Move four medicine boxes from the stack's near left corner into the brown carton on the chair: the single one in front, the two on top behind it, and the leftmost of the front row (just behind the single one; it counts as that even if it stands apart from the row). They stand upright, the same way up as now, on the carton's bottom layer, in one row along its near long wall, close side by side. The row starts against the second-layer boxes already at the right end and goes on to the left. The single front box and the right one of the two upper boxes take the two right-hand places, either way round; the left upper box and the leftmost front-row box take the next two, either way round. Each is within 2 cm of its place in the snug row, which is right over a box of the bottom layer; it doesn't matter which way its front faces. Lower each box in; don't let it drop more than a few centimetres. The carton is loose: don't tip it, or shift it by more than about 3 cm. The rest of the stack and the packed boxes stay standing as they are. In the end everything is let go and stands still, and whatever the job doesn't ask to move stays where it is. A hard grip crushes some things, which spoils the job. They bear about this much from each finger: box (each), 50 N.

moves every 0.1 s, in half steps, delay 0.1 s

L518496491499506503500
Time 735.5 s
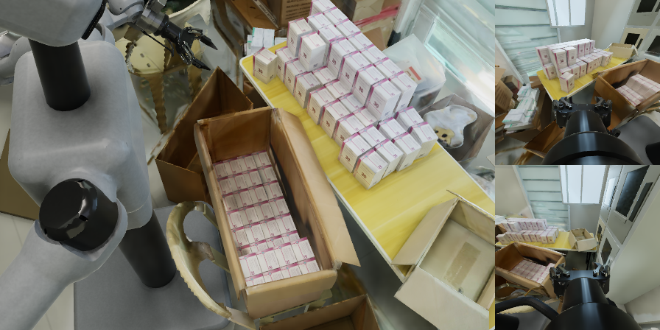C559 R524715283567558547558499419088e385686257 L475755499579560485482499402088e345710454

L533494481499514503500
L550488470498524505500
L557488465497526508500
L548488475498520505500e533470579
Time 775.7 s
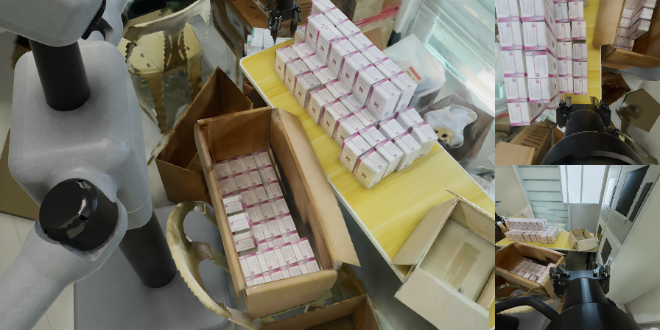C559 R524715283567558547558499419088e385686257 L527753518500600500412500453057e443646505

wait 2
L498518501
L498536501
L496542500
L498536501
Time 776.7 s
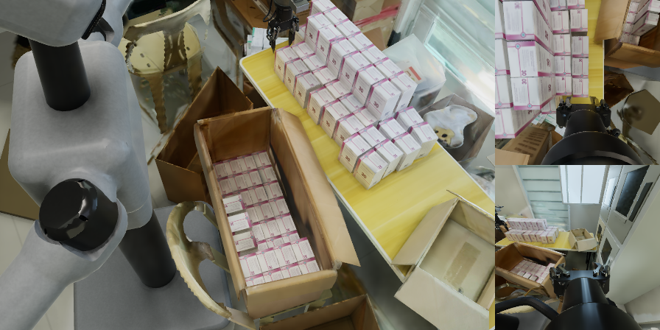C559 R524715283567558547558499419088e385686257 L527763518500600501412500453057e445649505

L497512497
L491504493498498501500
L490500491498492501500
L492498490500488500500
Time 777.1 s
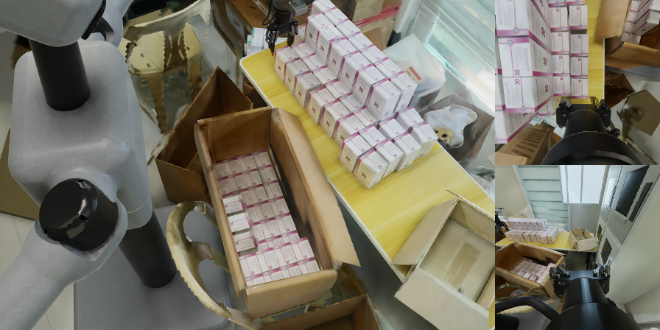C559 R524715283567558547558499419088e385686257 L526766518500600500413500451057e445650505

L502498484500490500500
L510498477500490500500
L515500473500490500500
L514502471498494501500
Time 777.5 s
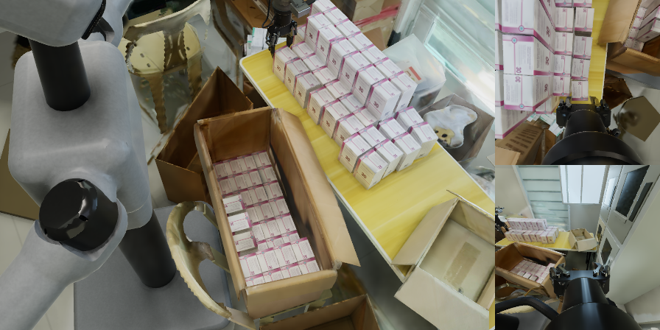C559 R524715283567558547558499419088e385686257 L526765515500600501417500444057e445650505

L508502482500498500484
L503500492500500500484
L500500496500500500489
L499500498500500500492
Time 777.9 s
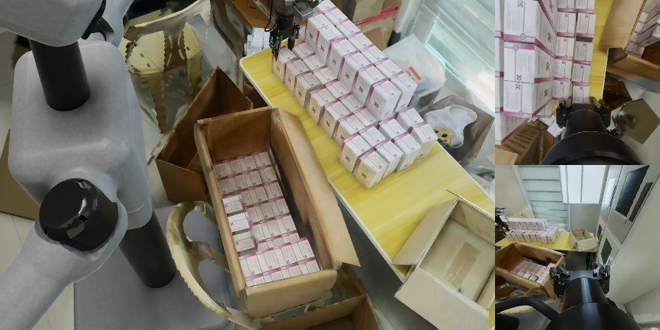C559 R524715283567558547558499419088e385686257 L527765513500600501419500442049e446650505

L499500498498500501492
L500500496498502501492
L497478497
L493456498
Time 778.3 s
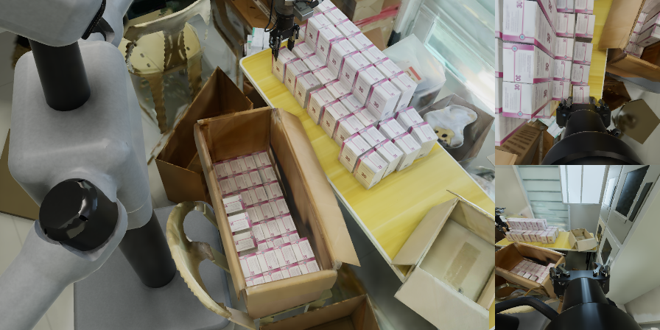C559 R524715283567558547558499419088e385686257 L527765512499600500418499442049e446649505

L483428494
L470412488e448448505
L458408474e436444506
L447410467
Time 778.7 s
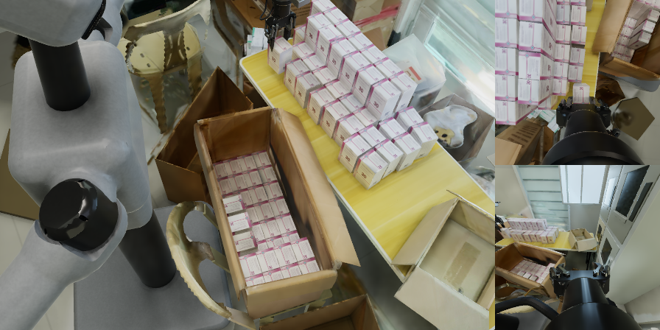C559 R524715283567558547558499419088e385686257 L522751510499600500418499442049e438643506

L448426465
L457438467
L476466482e469476497
L493490494e490482495
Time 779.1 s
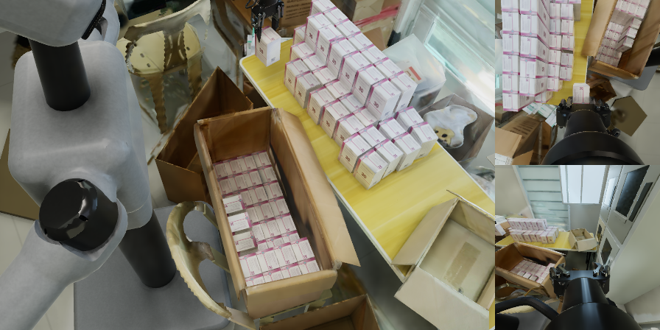C559 R524715283567558547558499419088e385686257 L513737504499600500418499442049e427638507

hold
hold
hold
L506498487502508499490e504498499
L518498446504530499490e518492495
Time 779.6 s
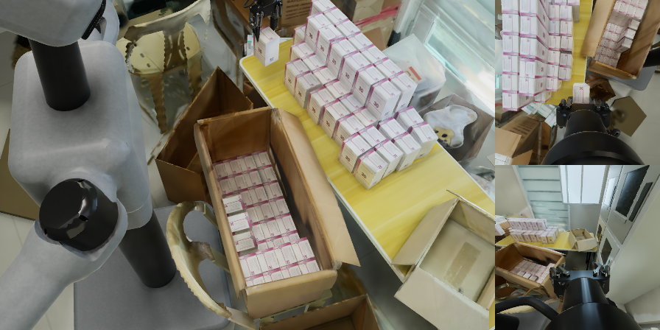C559 R524715283567558547558499419088e385686257 L512736503499600500418500443049e426636506

L528498389506562498490e538486487
L526502334506588498490e555480481
L508508293504608500490e568480476
L477516269505622502490e578484470
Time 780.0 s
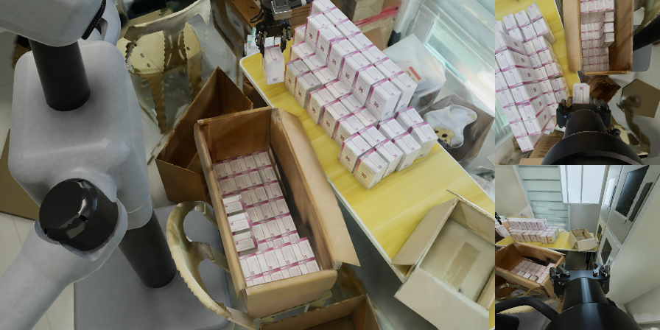C559 R524715283567558547558499419088e385686257 L517736479502600504401503489049e434633503

L442520261501628504490e581488466
L405522271498626507490e580494463
L384520305498616507490e574498463
L378518346497600508490e564502467
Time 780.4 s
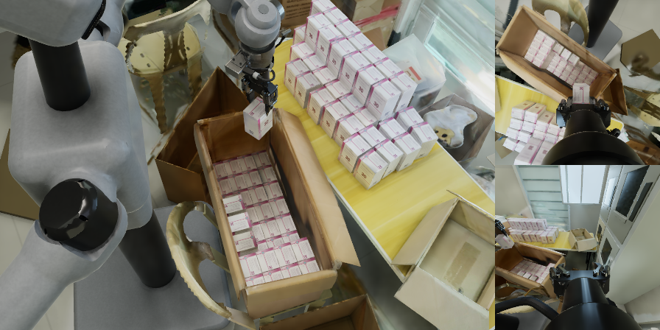C559 R524715283567558547558499419088e385686257 L505740433503600503430500571049e450630497

L395512390496578506490e547504473
L431506439499548503490e530504484
L472502477501518502490e514504492
L494500496
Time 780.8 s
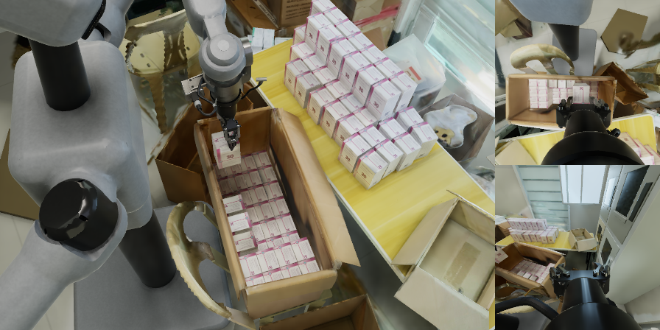C559 R524715283567558547558499419088e385686257 L487742414500600500470500595049e458631492

hold
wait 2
L502522499
L503544501
L497562503
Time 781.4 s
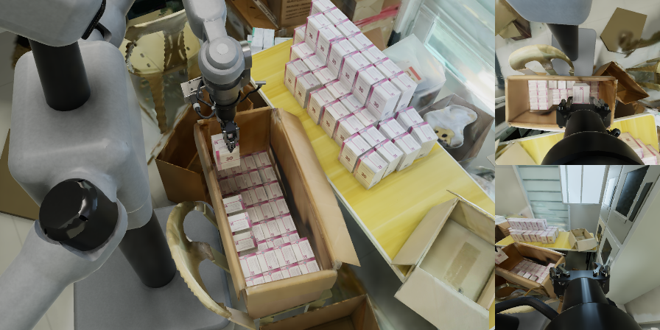C559 R524715283567558547558499419088e385686257 L487744413501600500471500596049e460632491

L497570503
L494570502
L494572502
L496574501
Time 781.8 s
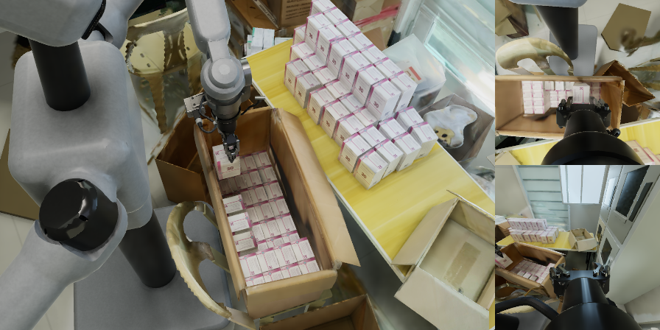C559 R524715283567558547558499419088e385686257 L487758414501600500471500596049e466638490

L497576503
L497546503
L497546503
L502562499
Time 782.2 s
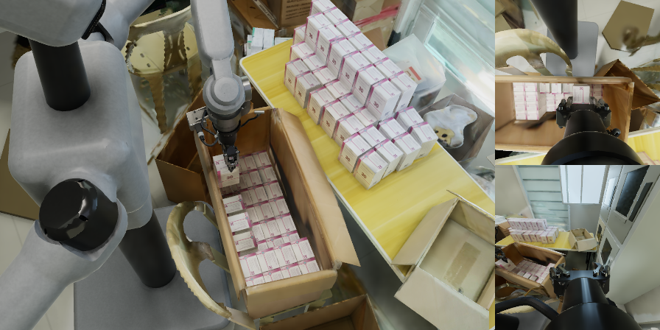C559 R524715283567558547558499419088e385686257 L487770414500600500471500596049e471645488

L494576502
L495546504
L497546503
L504562500
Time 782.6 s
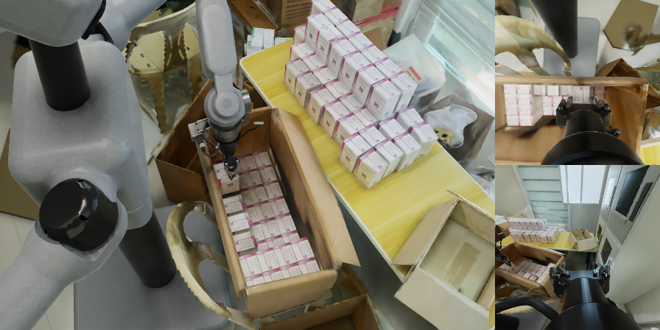C559 R524715283567558547558499419088e385686257 L487781414500600500471500596049e475652486

L496576501
L497546503
L497546503
L503562501
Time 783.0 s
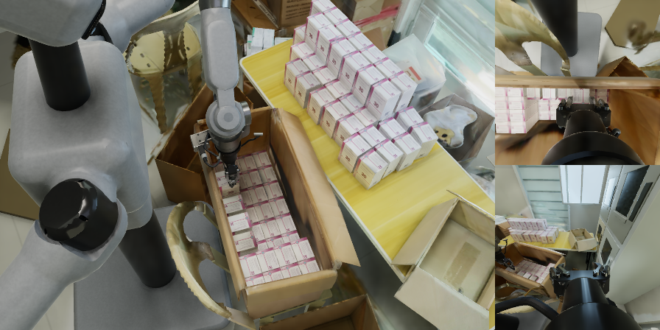C559 R524715283567558547558499419088e385686257 L487793414500600500471500596049e479659483

L497550503
L499532503
L502528499
L501530502
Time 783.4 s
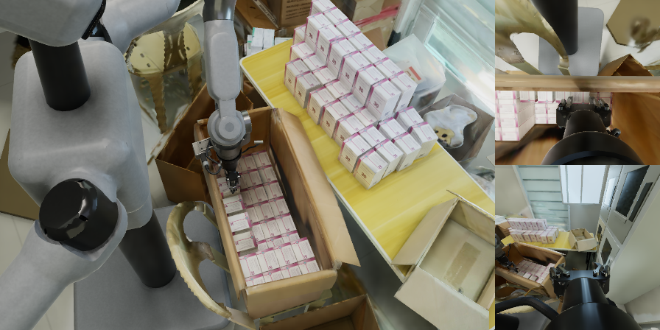C559 R524715283567558547558499419088e385686257 L487801414500600500471500596049e481665481

L499530503
L501518502500500500514e510500487
L500506500500500500509e509492490
L503500503502500499505
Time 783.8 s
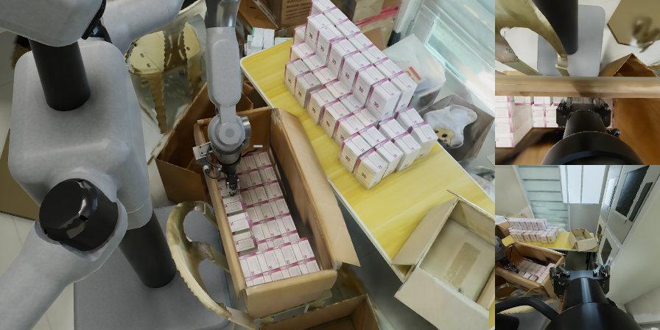C559 R524715283567558547558499419088e385686257 L487806414500600500471500596054e482667479

hold
hold
hold
L501480502
L501458502
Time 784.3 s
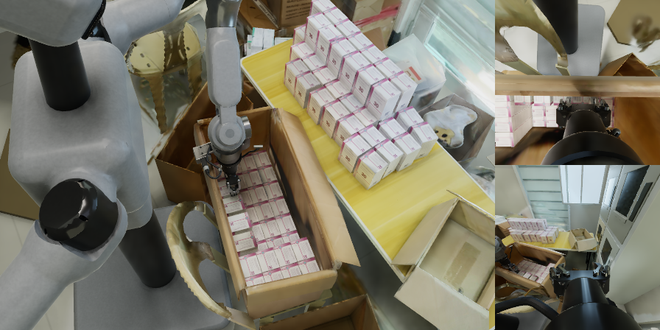C559 R524715283567558547558499419088e385686257 L487805414500600501471499596057e482666479

L501436497
L500426496
L510410498497502499507
L520396501497502499507
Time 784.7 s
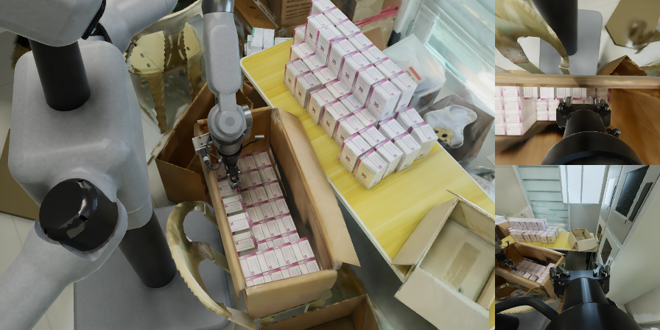C559 R524715283567558547558499419088e385686257 L487793415499600501470499596058e480657482

L532390505499500498514
L534390506499500496511
L536392505499502496516
L534394506499502498511
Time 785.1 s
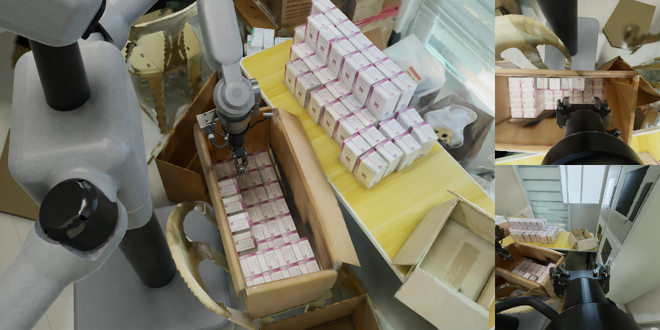C559 R524715283567558547558499419088e385686257 L493771416499600501471499596073e472643486

L532410505499500498512
L527426504499500496507
L516460502
L509486501
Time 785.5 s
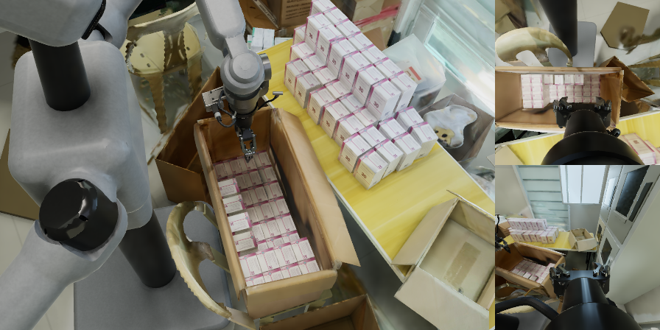C559 R524715283567558547558499419088e385686257 L497755417500600500471500596086e466635489

hold
hold
hold
hold
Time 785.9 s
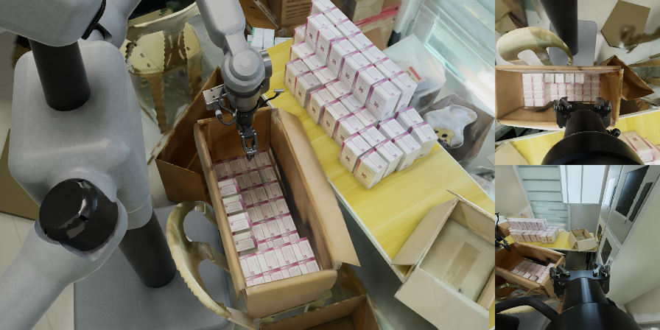C559 R524715283567558547558499419088e385686257 L498754417500600500471500596086e465634489

hold
hold
hold
hold
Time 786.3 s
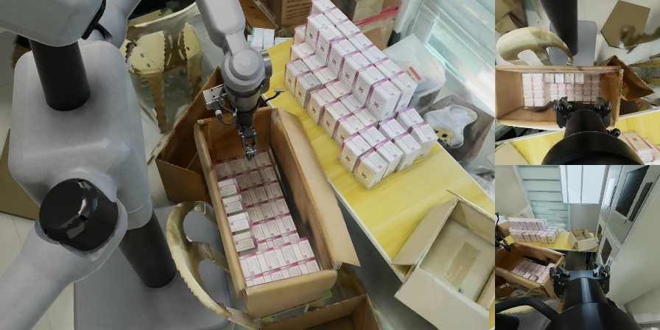C559 R524715283567558547558499419088e385686257 L498754417500600500471500596086e465634489

hold
hold
hold
hold
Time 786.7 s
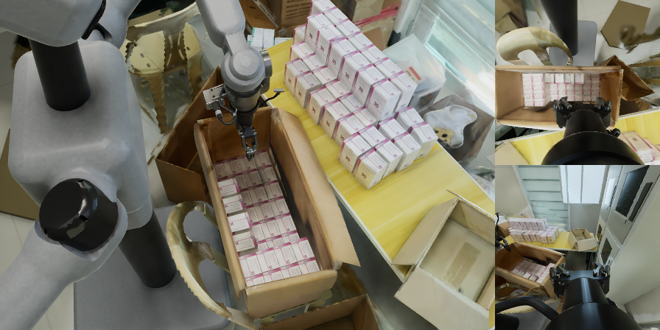C559 R524715283567558547558499419088e385686257 L498754417500600500471500596086e465634489

done
